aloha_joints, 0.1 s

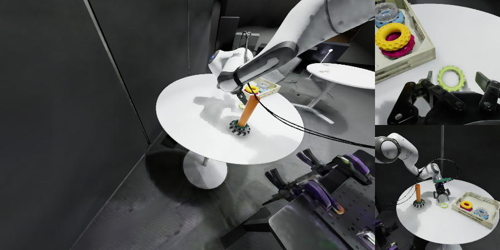R joints 12 61 -6 -70 -32 102 -43, 653 -60 43, -28 -65 -70, -92 40 0, 87. Camera 278 509 437, 63 -29 -72, -42 -91 1
[0.217, 1.058, -0.105, -1.214, -0.560, 1.774, -0.751, 1.00]

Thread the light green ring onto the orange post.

[0.212, 1.076, -0.107, -1.224, -0.563, 1.803, -0.742, 0.99]
